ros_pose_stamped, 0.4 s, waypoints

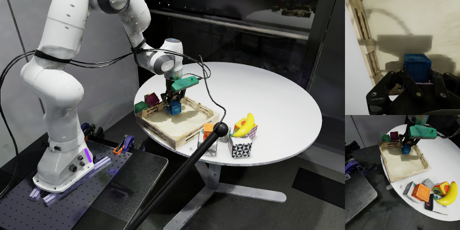R 528 -187 52, 2 0 -100, -86 50 -2, 48. Camera -550 -676 829, 74 34 -57, 42 -91 0
pose: {position: {x: 0.5279, y: -0.1865, z: 0.0524}, orientation: {x: -0.499, y: 0.867, z: -0.005, w: 0.007}}
gripper: {position: 0.0484}

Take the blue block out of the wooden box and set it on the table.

pose: {position: {x: 0.5602, y: -0.1646, z: 0.1373}, orientation: {x: -0.494, y: 0.869, z: -0.002, w: -0.001}}
gripper: {position: 0.0080}
